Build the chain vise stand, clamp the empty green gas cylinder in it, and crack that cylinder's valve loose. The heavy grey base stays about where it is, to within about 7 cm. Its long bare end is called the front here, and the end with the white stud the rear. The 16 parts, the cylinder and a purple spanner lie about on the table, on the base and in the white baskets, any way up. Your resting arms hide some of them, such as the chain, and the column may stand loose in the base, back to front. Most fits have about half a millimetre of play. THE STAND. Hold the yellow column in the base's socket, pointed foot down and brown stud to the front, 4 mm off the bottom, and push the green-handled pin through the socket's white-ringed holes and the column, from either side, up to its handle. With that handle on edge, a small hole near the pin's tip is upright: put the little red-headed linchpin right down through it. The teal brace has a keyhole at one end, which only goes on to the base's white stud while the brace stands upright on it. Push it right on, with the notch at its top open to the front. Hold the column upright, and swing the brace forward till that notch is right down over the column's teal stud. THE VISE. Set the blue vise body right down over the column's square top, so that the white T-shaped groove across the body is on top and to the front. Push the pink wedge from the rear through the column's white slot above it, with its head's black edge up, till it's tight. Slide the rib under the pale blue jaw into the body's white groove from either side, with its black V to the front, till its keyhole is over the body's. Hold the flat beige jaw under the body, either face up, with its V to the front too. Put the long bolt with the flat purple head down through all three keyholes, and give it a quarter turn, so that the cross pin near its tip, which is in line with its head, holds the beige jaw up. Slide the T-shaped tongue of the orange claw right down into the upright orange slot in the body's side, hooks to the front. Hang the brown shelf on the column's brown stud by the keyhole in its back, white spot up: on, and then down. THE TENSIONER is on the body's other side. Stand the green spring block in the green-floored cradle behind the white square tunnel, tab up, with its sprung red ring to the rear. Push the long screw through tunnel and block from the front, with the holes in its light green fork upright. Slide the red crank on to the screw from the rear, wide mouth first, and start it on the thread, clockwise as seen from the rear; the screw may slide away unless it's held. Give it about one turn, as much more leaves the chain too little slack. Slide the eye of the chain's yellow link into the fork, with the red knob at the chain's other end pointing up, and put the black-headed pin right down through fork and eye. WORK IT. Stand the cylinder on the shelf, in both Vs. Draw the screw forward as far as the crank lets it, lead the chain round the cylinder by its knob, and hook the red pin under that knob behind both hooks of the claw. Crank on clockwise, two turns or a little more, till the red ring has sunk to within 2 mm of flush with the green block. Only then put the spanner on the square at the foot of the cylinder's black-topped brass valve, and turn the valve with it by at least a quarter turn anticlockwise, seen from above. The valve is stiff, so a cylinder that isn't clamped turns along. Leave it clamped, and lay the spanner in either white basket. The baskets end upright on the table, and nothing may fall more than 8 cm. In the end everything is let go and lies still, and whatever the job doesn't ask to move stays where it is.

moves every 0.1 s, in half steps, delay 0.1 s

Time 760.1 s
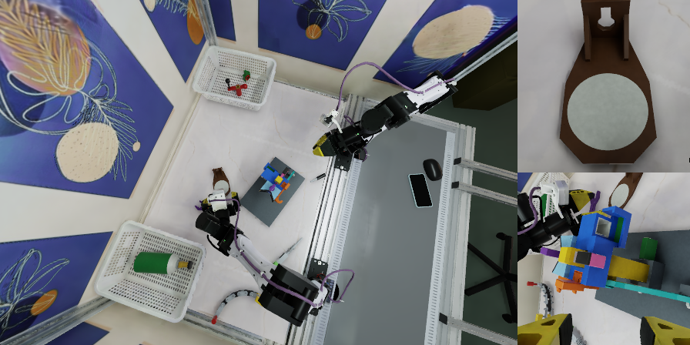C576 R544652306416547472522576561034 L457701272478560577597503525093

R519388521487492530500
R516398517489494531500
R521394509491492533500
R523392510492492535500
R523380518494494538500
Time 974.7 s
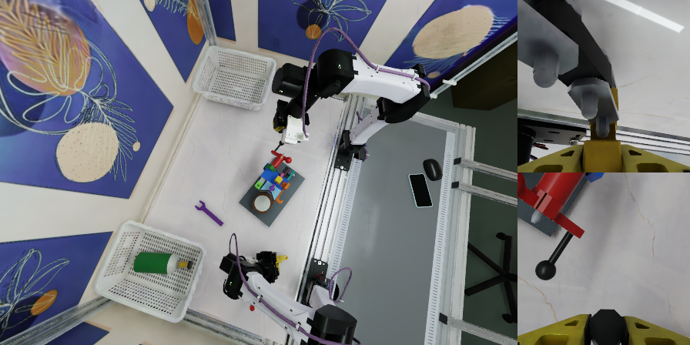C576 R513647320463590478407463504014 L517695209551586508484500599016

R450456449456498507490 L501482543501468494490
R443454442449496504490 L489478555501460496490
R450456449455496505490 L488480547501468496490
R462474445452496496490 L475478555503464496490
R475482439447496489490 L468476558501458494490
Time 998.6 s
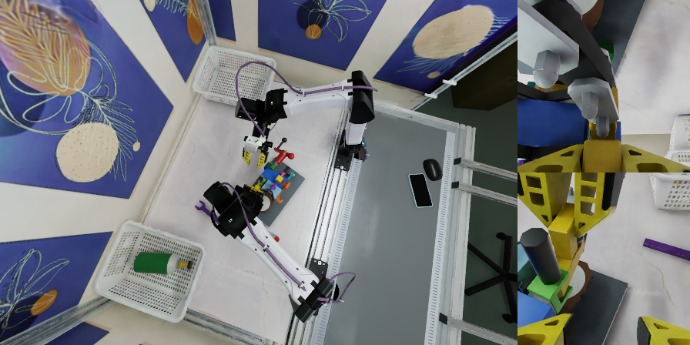C576 R492663293478540411403501524031 L496667273529583547411504546016

R499502504494498497500
R500502502494498497500
R500502502494498497500
hold
R502494500
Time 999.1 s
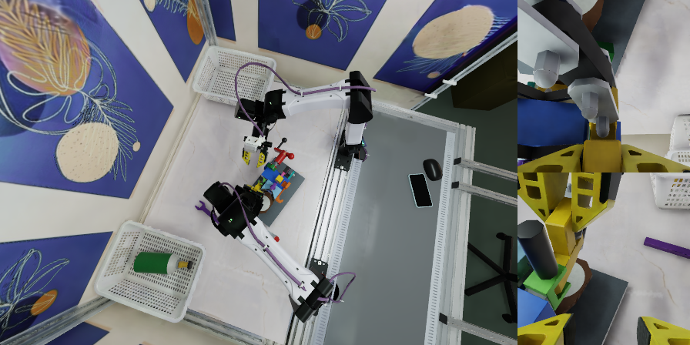C576 R492665294479539411403502523031 L496667273529583547411504546016

R502492500
R500494500
R500494500
hold
hold
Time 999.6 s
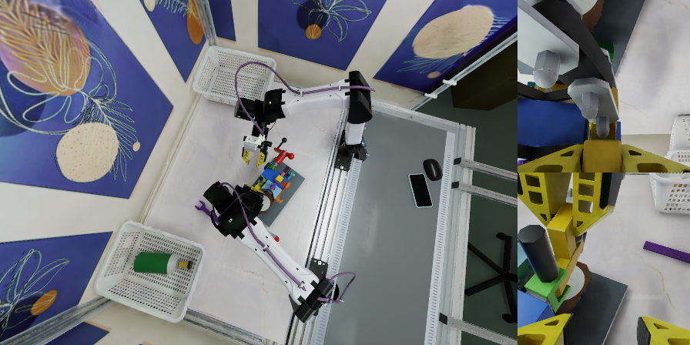C576 R492664294479538410403501523031 L496667273529583547411504546016

hold
hold
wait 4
L497500495500502500490
L493500493
L492500489500504498490
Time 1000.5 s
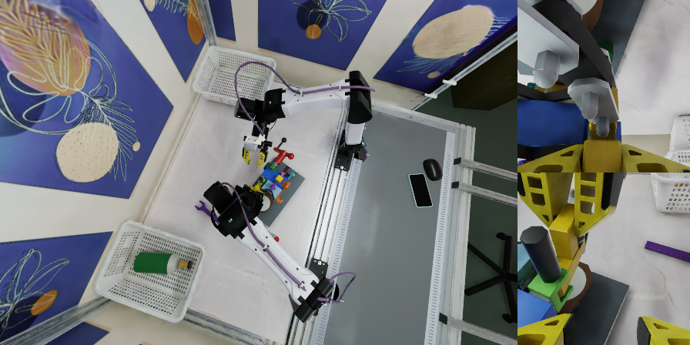C576 R492664294480538410403502523031 L495667273528583547412504546016

L492500487499506496490
L490500484499506496490
L490502484499504496490
L491500482501504496490
L489500482501504494490
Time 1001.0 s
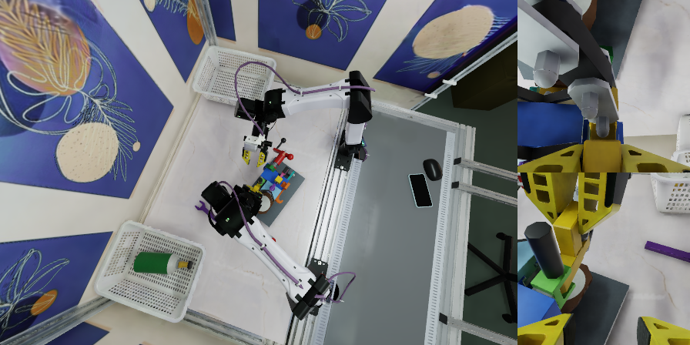C576 R492664294480538410403502523031 L495667272529584546414503550016

L487500482499504494490
L485500479499502494490
L485500479
L487500480
L487500480
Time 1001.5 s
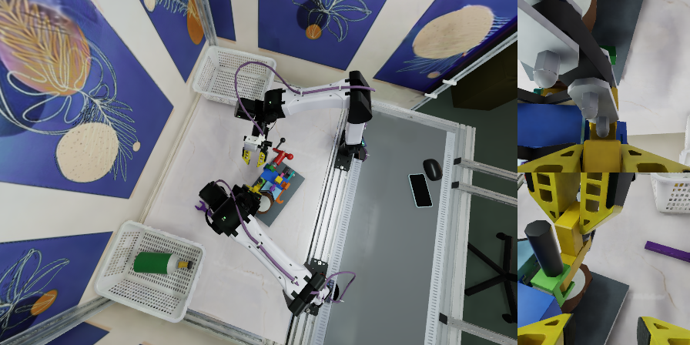C576 R492664294480538410403502523031 L494667272532583545416503554016

L487498480
L487498482
L487500482499496496490
L489498482
L492498489
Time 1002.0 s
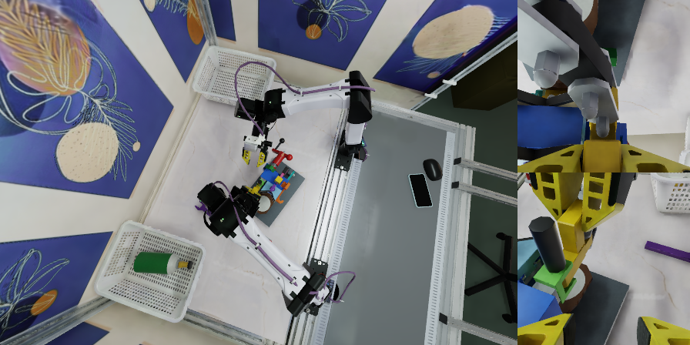C576 R492664294480538410403502523031 L493667271533583545416504554016

L497498495
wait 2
L498500498
L497502495
L497504493
L495506493
L495506493
L497506493
L497506495
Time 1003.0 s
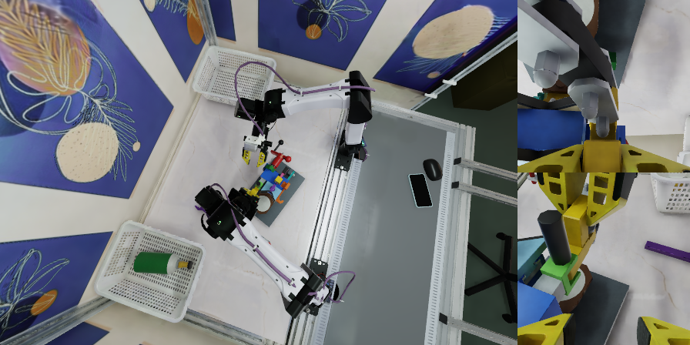C576 R492664294480538410403502523031 L493667269533583545416505554016

L497506495
L499506496
L499506496
L499506496
L499506496
L500504498
L502500500
L500502500500498500522
L500500500500498500522
L502502500500498500518
L513502508
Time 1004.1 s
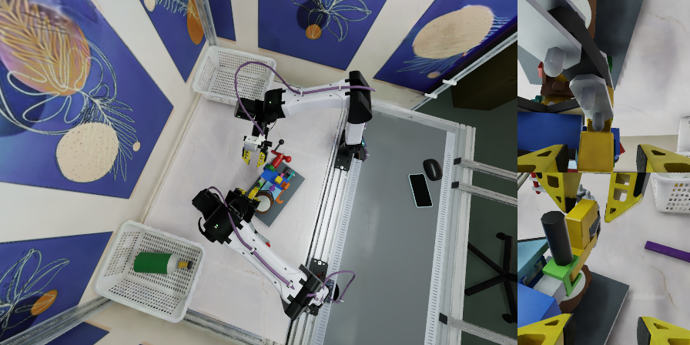C576 R492664294480538410403502523031 L490667267532583546414505551036

L522502516
L523502518
L513486506503504505500
L505472495507504509500
L492460474505502519500
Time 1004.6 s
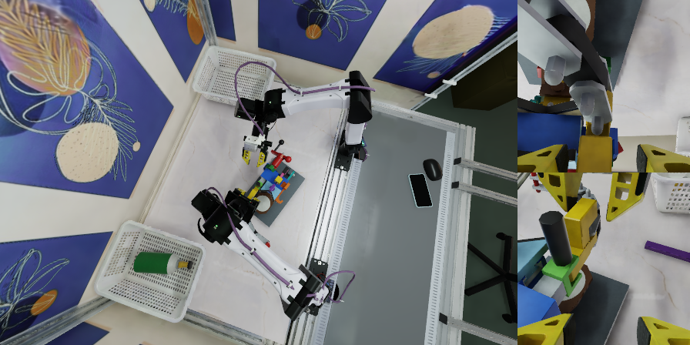C576 R492664294480538410403502523031 L490667268532583546414504551037

L484450459504502527500
L473448439498502536500
L464452421491502543500
L462458409484504548540
L463460403479504551540
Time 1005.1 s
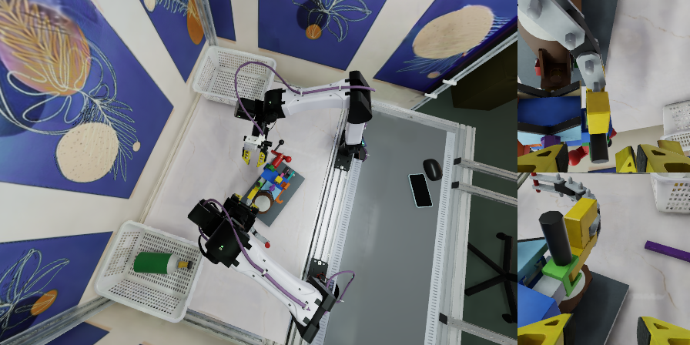C576 R492664294480538410403502523031 L487656261517586549414488550046

L465466403476510551538
L467470405471514552517
L466488424468522545509
L468504438465530541500
L463528464467540531500
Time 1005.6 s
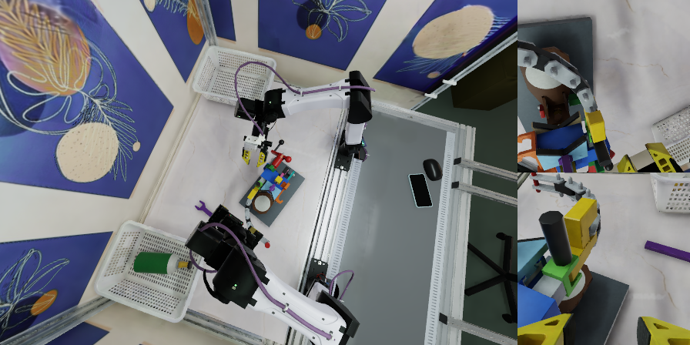C576 R492664294480538410403502523031 L481648247494591541424469557093

L458542483470548525500
L441554501476550520500
L425566512481550519500
L434556509485538516500
L421544501492532523500
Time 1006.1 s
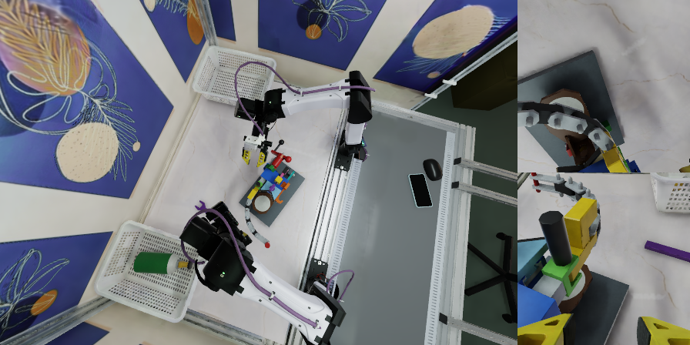C576 R492664294480538410403502523031 L475655247493594533444469577093

L405530499499530532500
L401524500502528537500
L392528492502526539500
L389528486501524541500
L392532480499522540500
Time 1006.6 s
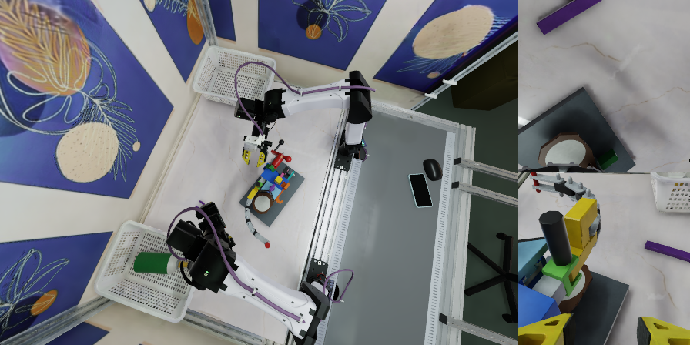C576 R492664294480538410403502523031 L461659245483592536462460584093

L391536470498518540500
L392534464495518542500
L391528460495516544500
L390522452491514545500
L393518446488514547500
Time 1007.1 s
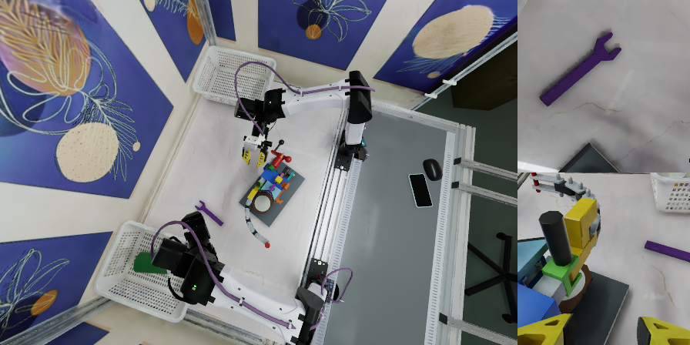C576 R492664294480538410403502523031 L447664237470588537474455586093

L396518442484512546500
L418514458486510536500
L420514455484508538500
L417520448480508537500
L412530433475506539500
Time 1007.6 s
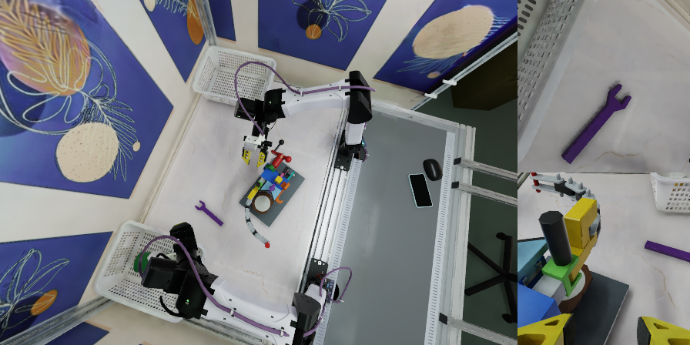C576 R492664294480538410403502523031 L436666229457583536486455588093

L425518441478504533500
L423526441474504532500
L423534439471504532500
L416546430468504533500
L429544438473502528500
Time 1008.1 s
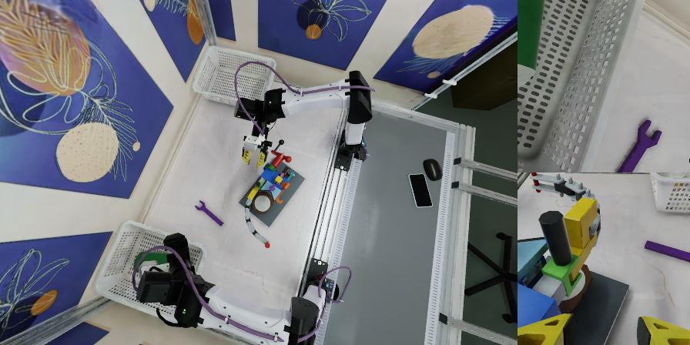C576 R492664294480538410403502523031 L427669219446579529495462592093

L433544440471502526500
L438538447472502524500
L439538452472502524500
L443540450472500520500
L453538456475500516500
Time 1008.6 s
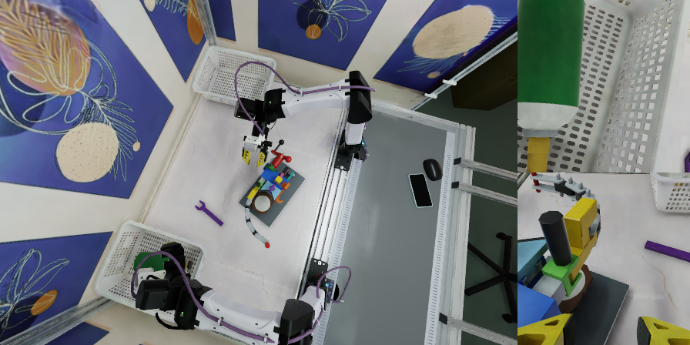C576 R492664294480538410403502523031 L420674210439576522500473596093

L456532460477500517500
L461530465479500515500
L463530466482498513500
L463530468482498511500
L465532466482498511500
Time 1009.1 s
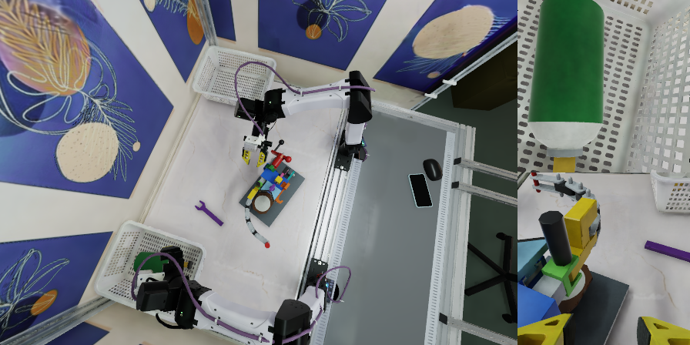C576 R492664294480538410403502523031 L416677206436575517502480598093

L465532466482498511500
L467530468484498512500
L470526473486498510500
L473524477489498508500
L475522480489496508500
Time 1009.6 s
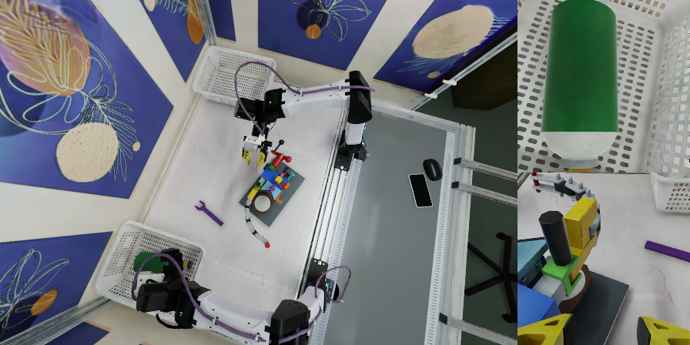C576 R492664294480538410403502523031 L415679204435575514503483599093

L475522480489496506500
L477522480491496507500
L480520485491498505500
L485508490495498505500
L489496494497498506500
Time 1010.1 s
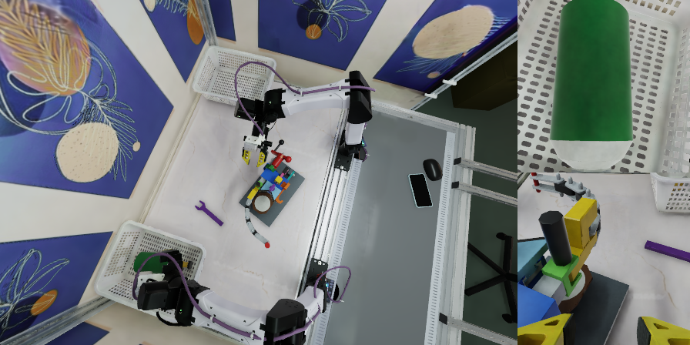C576 R492664294480538410403502523031 L413683202434575511502487599093

L494492499
L498494500
hold
hold
hold
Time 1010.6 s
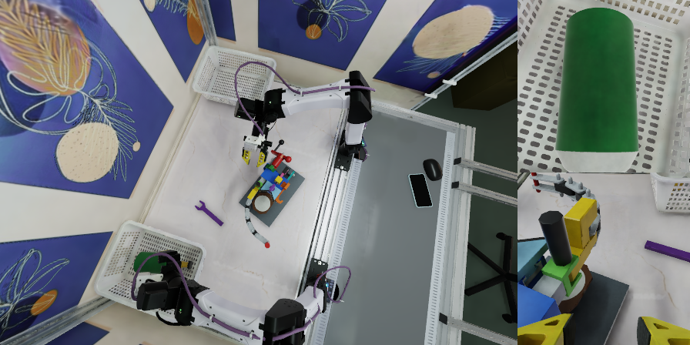C576 R492664294480538410403502523031 L411682201432573509502489599093

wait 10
L493516503
L485534504
L473558504
L463576506500502500500
L463564506
L461546506501502506500
L458524507500502510500
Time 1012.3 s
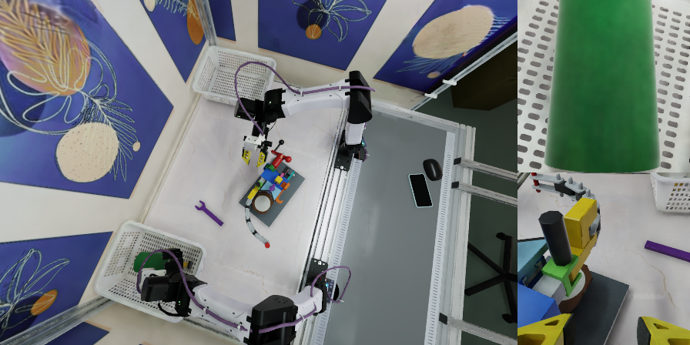C576 R492664294480538410403502523031 L410695201436577509501489599093

L456512507502502512500
L458508507502502512500
L462506508502502512500
L465502506500502512500
L464502508500502510500
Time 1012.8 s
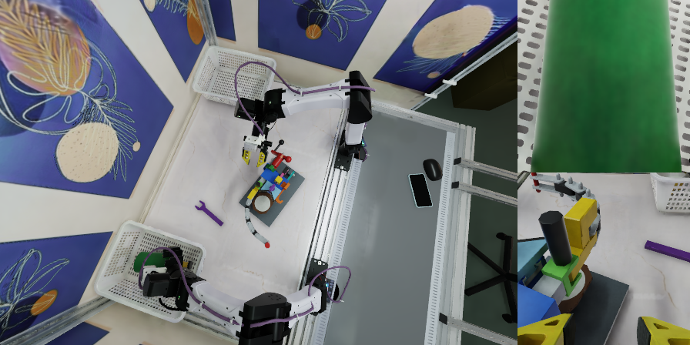C576 R492664294480538410403502523031 L407701202436576509501489599093

L465502506500502510500
L466504509500502510500
L468506507501502508500
L472502508501502508500
L474496508501502508500
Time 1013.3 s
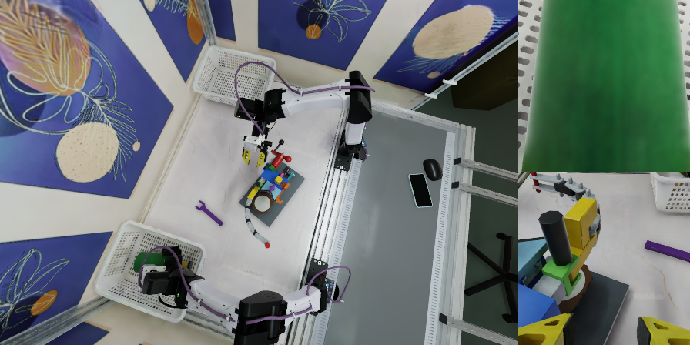C576 R492664294480538410403502523031 L404703202435576509501489599093

L477490506501502508500
L477490506500502510500
L479490507501502508500
L481494507501502508500
L483494505501502506500
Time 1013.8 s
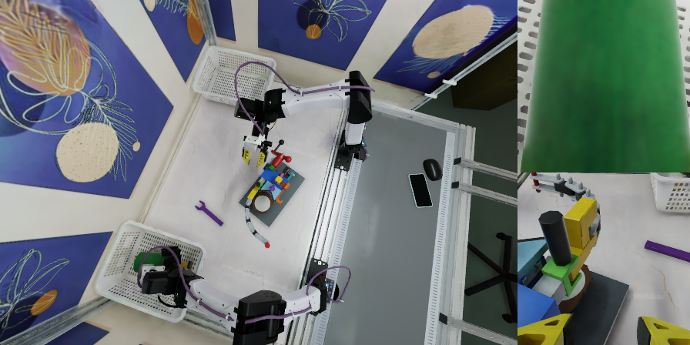C576 R492664294480538410403502523031 L403703202434575509501489599093

L489496504
L493496505
L497498504
hold
hold
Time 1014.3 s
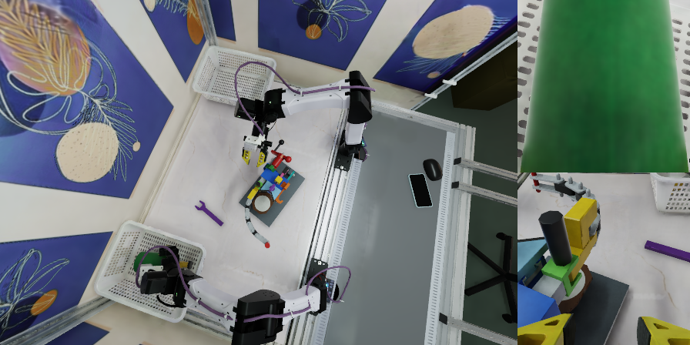C576 R492664294480538410403502523031 L401702202432573509502489599093

L502502502500500500460
L502502500500500500460
L502502500500500500460
L502502502500500500460
L502502500500500500460
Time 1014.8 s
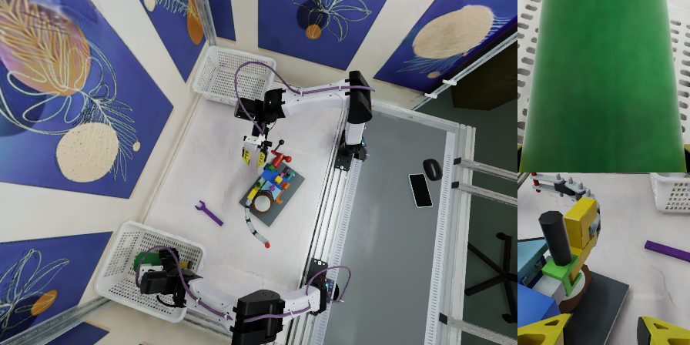C576 R492664294480538410403502523031 L401702203432573510502489599076

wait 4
L500480502
L498456502
L498424502
L498392500
L500358500
L498326502501498508490
L491340503502500512490
